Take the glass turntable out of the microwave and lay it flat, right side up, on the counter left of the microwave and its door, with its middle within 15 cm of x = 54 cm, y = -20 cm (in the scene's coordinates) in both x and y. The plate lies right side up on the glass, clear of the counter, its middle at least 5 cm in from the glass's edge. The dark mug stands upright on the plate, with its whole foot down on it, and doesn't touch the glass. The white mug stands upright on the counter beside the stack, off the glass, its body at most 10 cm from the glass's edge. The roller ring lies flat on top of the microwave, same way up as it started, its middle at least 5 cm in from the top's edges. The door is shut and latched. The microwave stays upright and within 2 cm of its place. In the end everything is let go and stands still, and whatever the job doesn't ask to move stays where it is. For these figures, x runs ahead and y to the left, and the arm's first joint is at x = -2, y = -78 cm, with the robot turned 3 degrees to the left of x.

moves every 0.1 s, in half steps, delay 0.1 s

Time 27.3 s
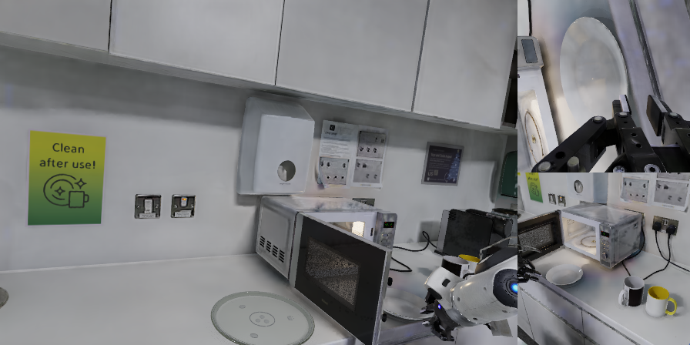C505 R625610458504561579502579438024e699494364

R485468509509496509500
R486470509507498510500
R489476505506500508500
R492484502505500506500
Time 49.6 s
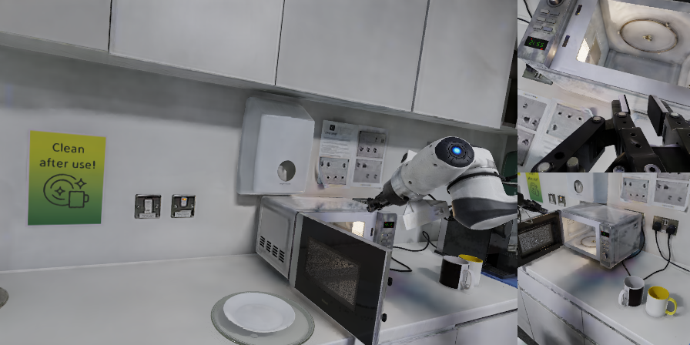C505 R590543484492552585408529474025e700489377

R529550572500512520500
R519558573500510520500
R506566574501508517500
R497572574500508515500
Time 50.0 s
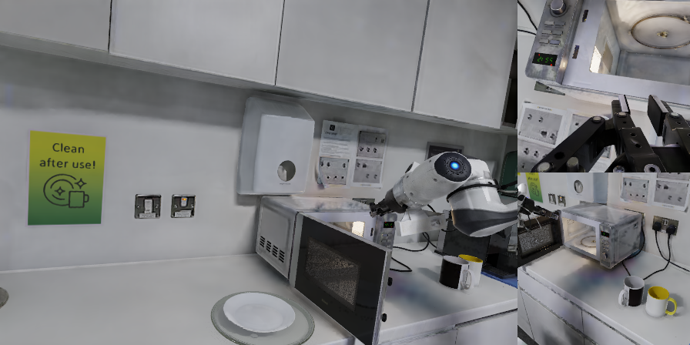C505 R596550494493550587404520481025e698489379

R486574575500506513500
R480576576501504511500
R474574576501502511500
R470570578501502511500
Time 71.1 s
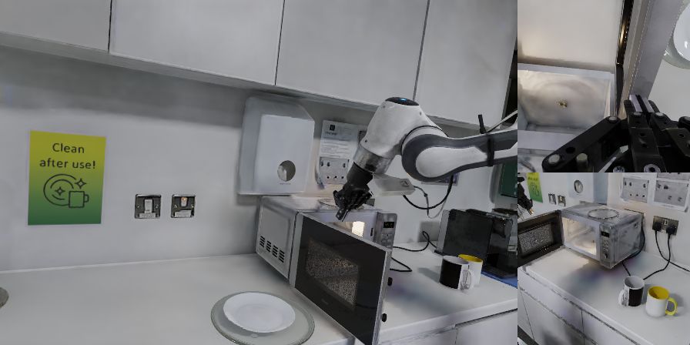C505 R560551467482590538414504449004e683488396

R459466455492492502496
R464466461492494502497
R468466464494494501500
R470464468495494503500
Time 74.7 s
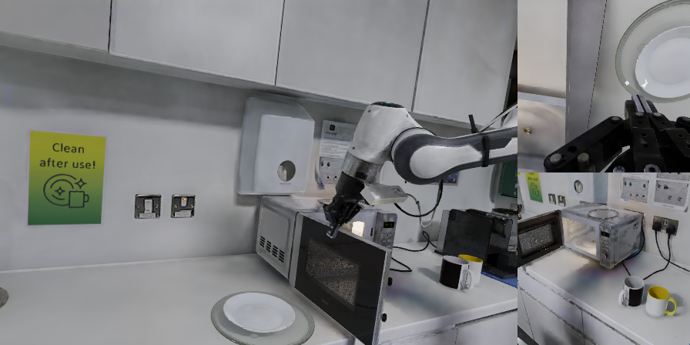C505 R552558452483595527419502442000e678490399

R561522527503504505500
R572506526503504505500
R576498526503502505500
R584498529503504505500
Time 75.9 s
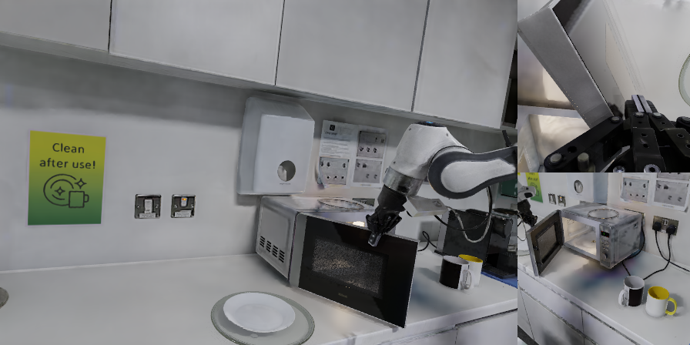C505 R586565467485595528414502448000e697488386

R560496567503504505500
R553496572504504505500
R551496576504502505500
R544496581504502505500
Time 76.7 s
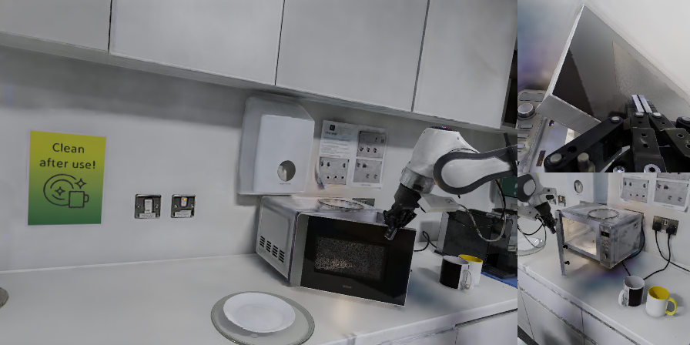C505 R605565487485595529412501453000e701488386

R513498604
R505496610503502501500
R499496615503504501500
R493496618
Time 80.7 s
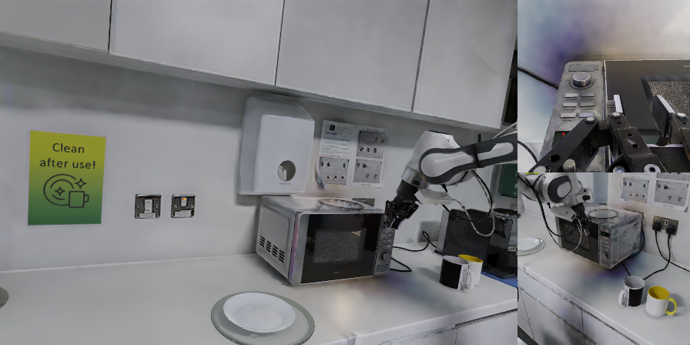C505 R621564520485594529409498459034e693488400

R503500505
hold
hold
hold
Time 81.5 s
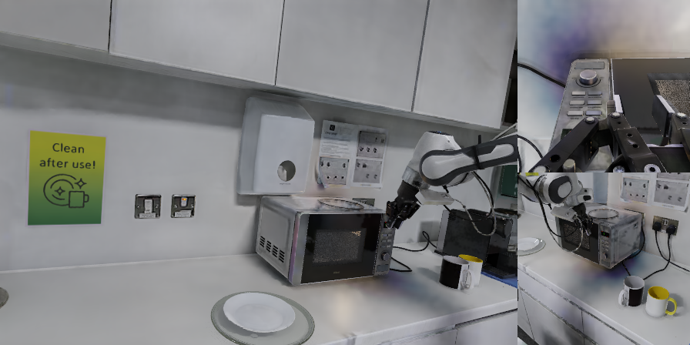C505 R627565524488594531407500462034e693488401

R686564581493534499500e502504537
R759586569490548498500e507506548
R769588547488552499500e510506546
R726572536491542500500e511506537
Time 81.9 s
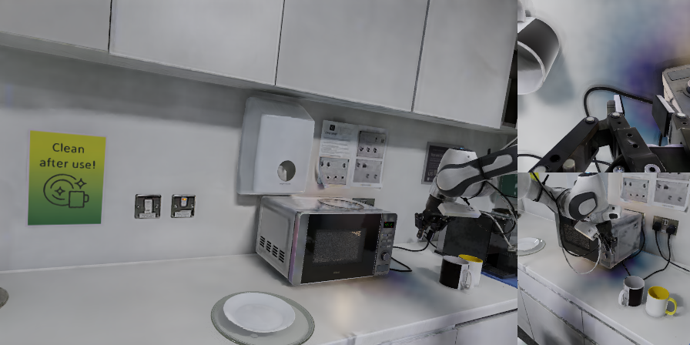C505 R666577538497596528401500488034e695488406

R633544520496524500500
R530516508498506501500
R480502505
R478498504
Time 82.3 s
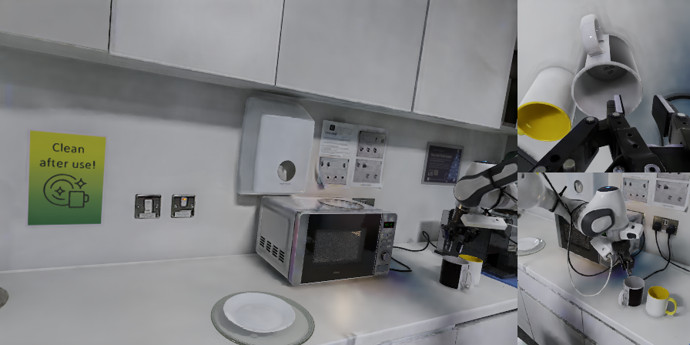C505 R691585540502597526400501503034e696489409

R485498505
R491498504
R494498505
R495498504
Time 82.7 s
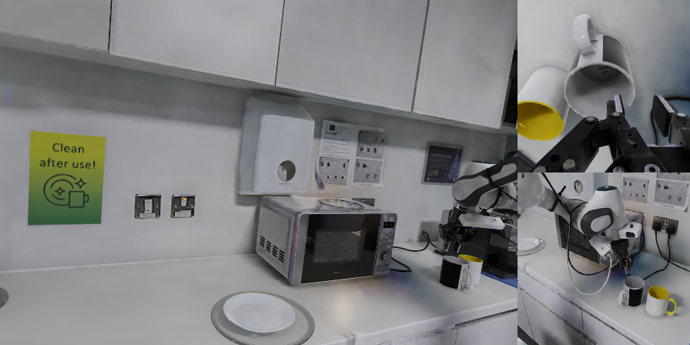C505 R689585540502597526400501502034e696489409

R497498504
R497500504
hold
hold
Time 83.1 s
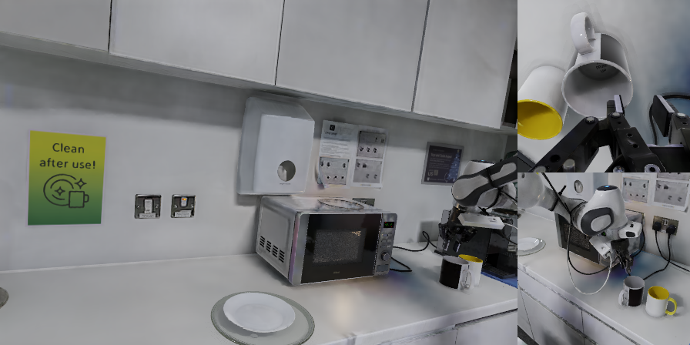C505 R689584541501597526400500502034e696489409

hold
hold
hold
hold
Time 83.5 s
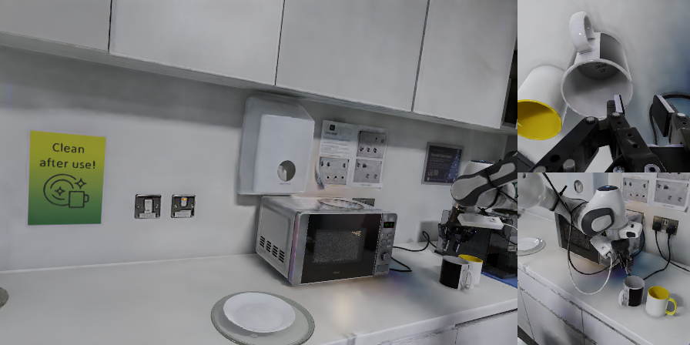C505 R688585541501597526400500503034e696489410

hold
R501514502
R501530506
R501546511
R500556515
R500560520
R502558519
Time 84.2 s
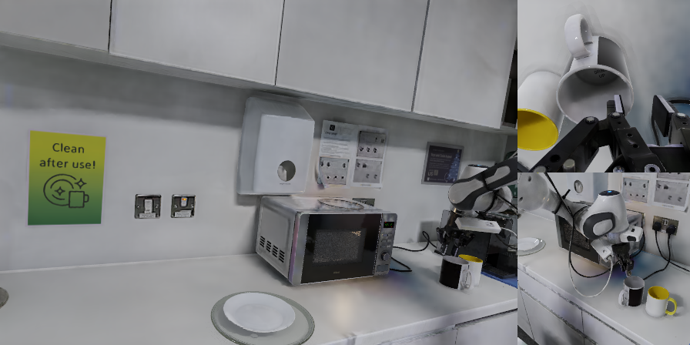C505 R688590542501597524400500504034e694490413

R503554516
R504548514
R505538511
R506530508
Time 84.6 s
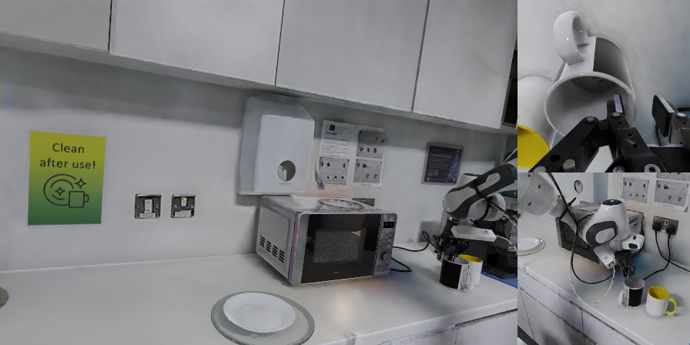C505 R688598544501597524400500504034e692491418

R506518504
R505510502
R507504501
R506502499
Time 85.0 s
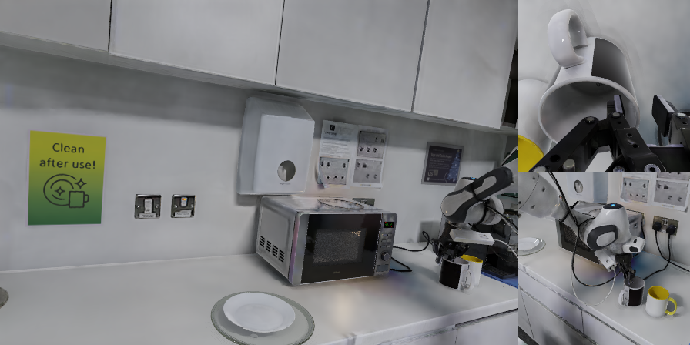C505 R688600545501597524400500504034e691492421

R506500499504496500466
R506500499504496500466
R505502497503498501468
R505504496501498502477
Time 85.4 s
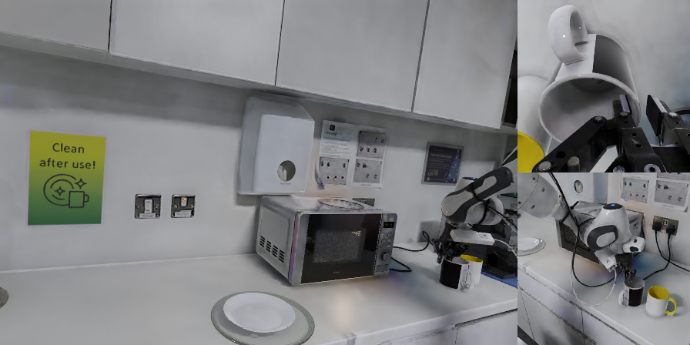C505 R688600546501597525400500503023e691492421

R502502495500498500486
R500500496500500500493
R500500496500500500493
R500500496500500500493
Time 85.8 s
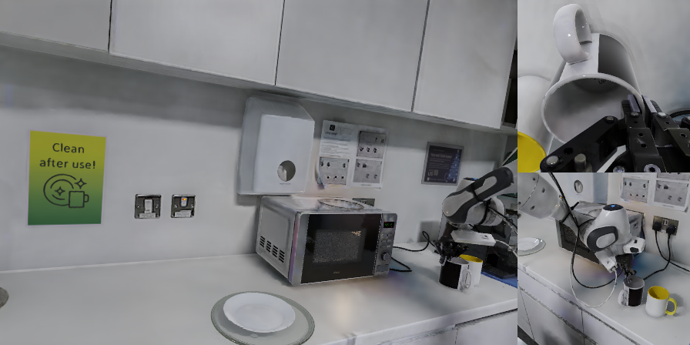C505 R688600546501597526400500502007e691492421

R500500496
R500500496
R500500496
R500500496
R500484496
R500466496
R501444497
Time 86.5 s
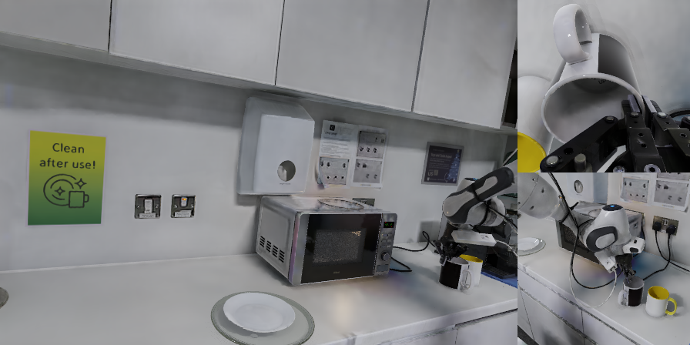C505 R688600545500597526400500502007e692492420

R500422500
R501426502
R503438505
R504456509
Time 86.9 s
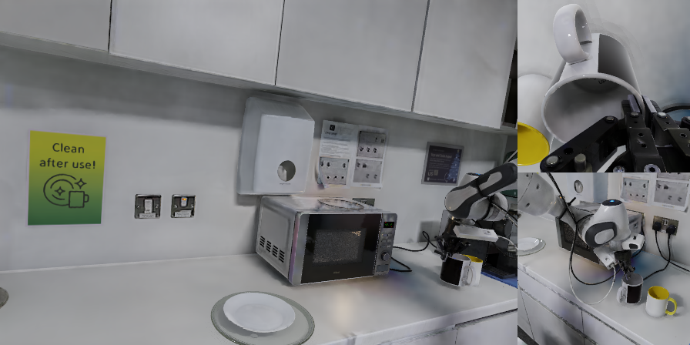C505 R688596544499597525400499502007e693491417

R505468511
R506474513
R503478512
R502482510
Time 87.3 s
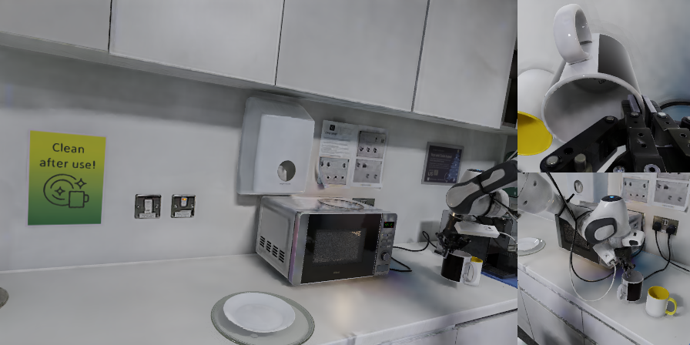C505 R688593544499597525400499501007e693490416

R501490506
hold
hold
R500504500
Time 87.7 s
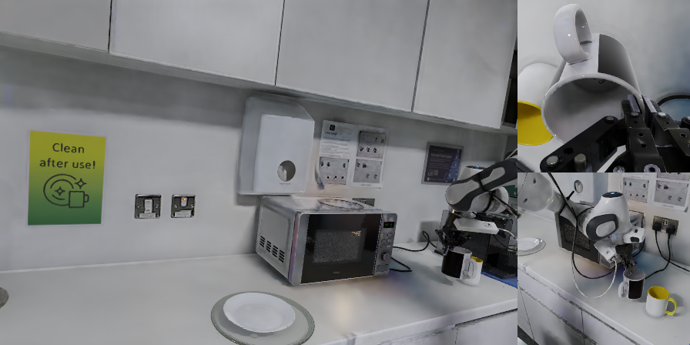C505 R688590545501597526400500502007e693490416

R498504501
R498504501
R498504501
R498504501
R498504501
R498504501
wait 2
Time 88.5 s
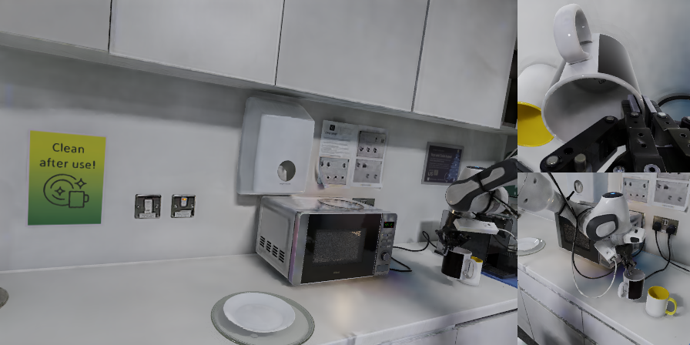C505 R688590545501597525400500502007e693490416

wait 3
R481498491500496500493
R462498480500494500493
R440498466500490500493
R425496453500486500493
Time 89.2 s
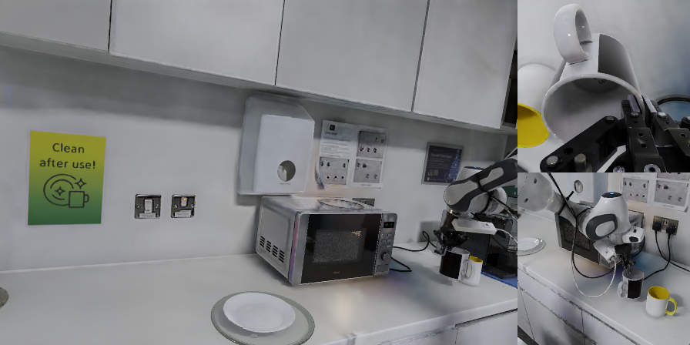C505 R686591545501597525400500501007e693490416

R419494441501484502493
R419492436503484501493
R422490433503486501493
R423490434503486501493
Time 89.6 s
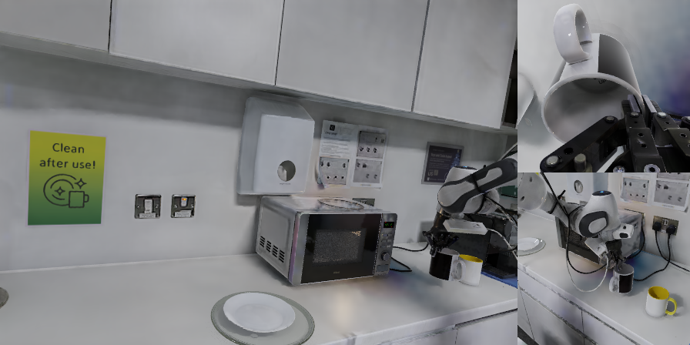C505 R674591540499597524400501494007e692490413

R423490434504486503493
R424490436504484503493
R425492438504484503493
R426492440504484503493
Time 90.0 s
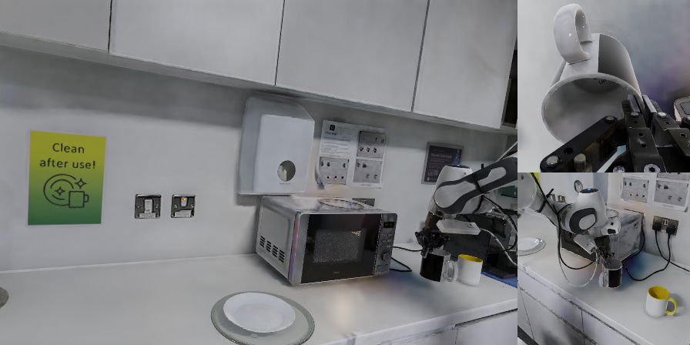C505 R660591532497597524401501486007e693489408

R426492440503484501493
R425492442503486501493
R425492442503486501493
R425492442503486501493
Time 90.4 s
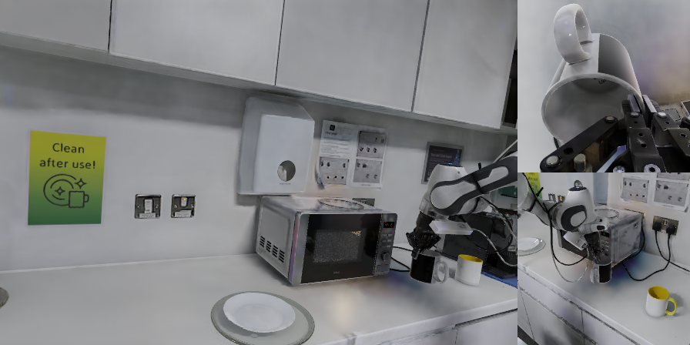C505 R649590525495597524402500479007e693488405

R426492442503484501493
R428492441503484501493
R428492441503484501493
R428492441503486501493
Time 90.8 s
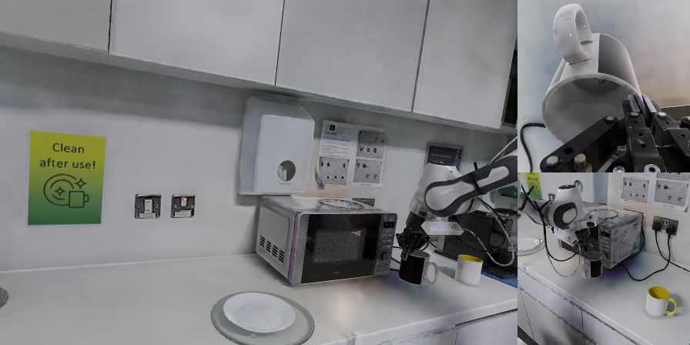C505 R634590517493597523405500470007e692488403

R429492443503486501493
R429492443503486501493
R430492444503486501493
R430492444503486501493
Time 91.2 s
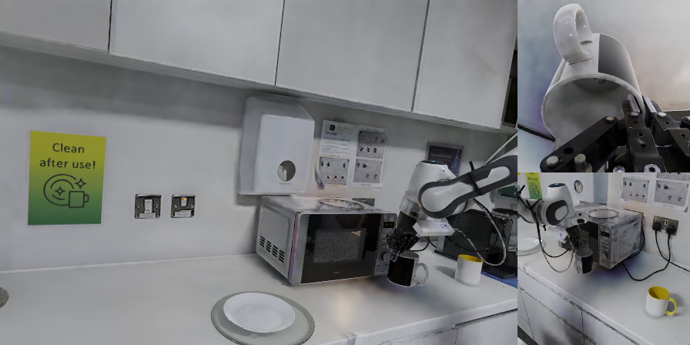C505 R623589511491597523407500464007e691488402

R429492447501484502493
R428492450501484502493
R424490451501486502493
R421490453501486502493
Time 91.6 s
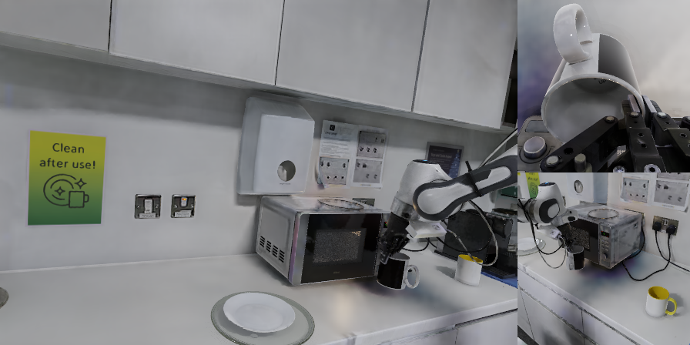C505 R612589503490597523410501456007e690488401

R419490454501486502493
R418494457500486500493
R417496459500486500493
R416498462500486500493
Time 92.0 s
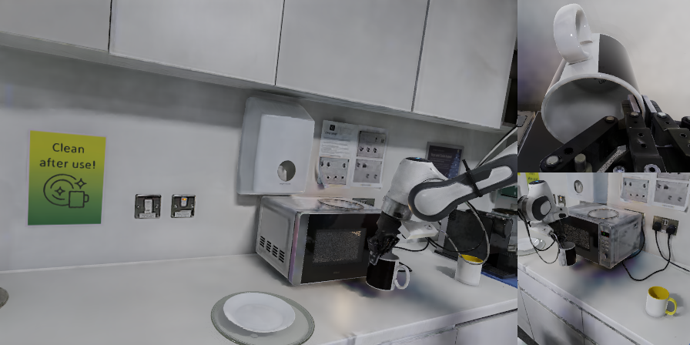C505 R598588494487597523414500449007e688488400

R416498462497486499493
R416498462497486499493
R416498462497486499493
R415498460499486498493
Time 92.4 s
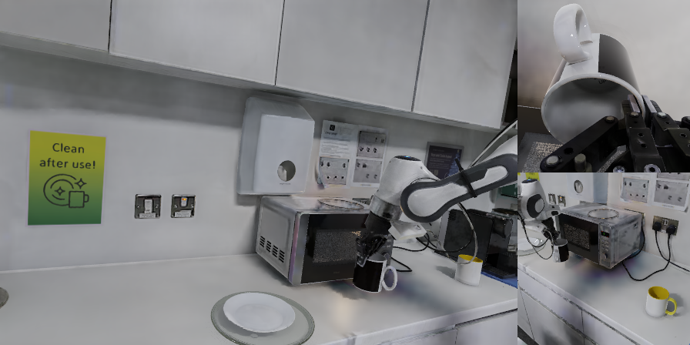C505 R588588488485596522418500443007e685489402

R415498460499486498493
R415498460499486498493
R416498462498486496493
R416498462498486496493
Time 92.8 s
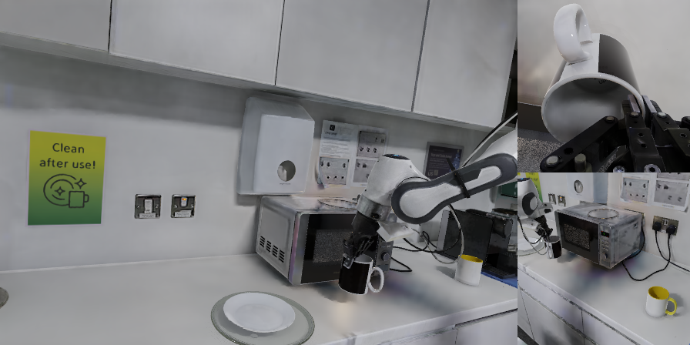C505 R573587479482596521423500436007e680490404

R416498462498486496493
R414498463498486496493
R414498463499486498493
R414498463499486498493
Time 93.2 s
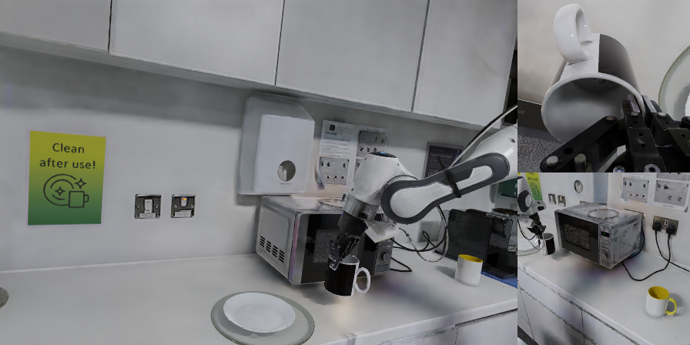C505 R561587472481596519428500430007e674491406

R414500463499486498493
R414500463498486496493
R412500464498486496493
R412500464500486496493
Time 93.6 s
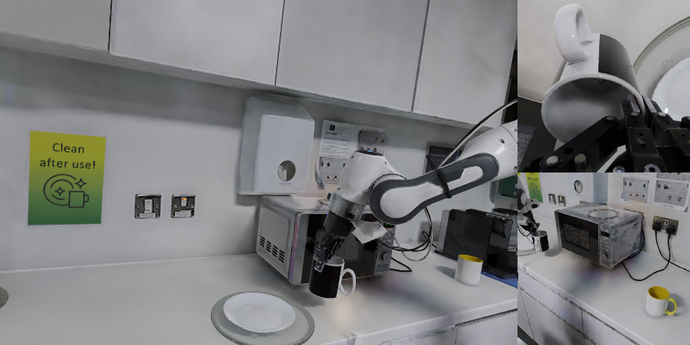C505 R550587466479596518433499426007e669493408

R410500463500486496493
R410500463498484496493
R410500463499484498493
R410500463499484498493
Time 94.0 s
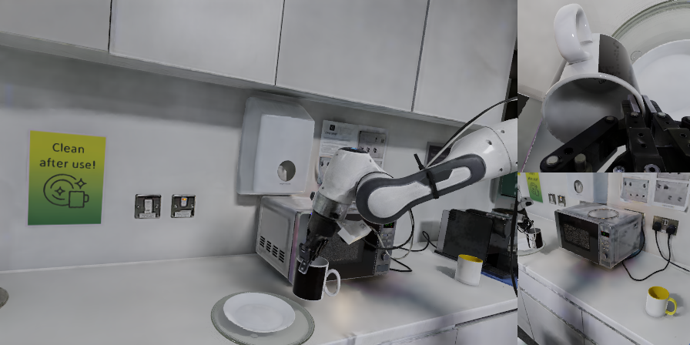C505 R538586459479596516439500421007e662496411

R410500463501484497493
R410500463500484496493
R409502461498484496493
R407502462498484496493
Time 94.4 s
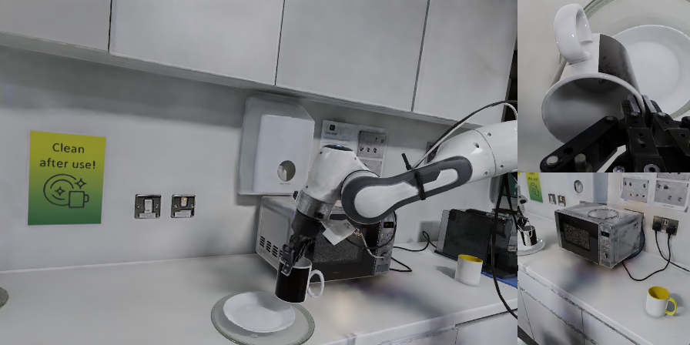C505 R524586451477596514446500416007e653502413

R408508463499484498493
R412512468501484497493
R433514478501486497493
R450528488501490497493
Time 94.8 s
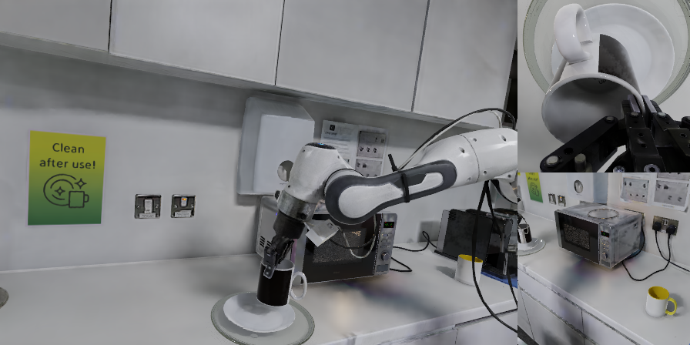C505 R513586445476596513451500413007e645508414

R467536496498492496493
R478542499500494496493
R482536500501494497493
R487532500501494497493
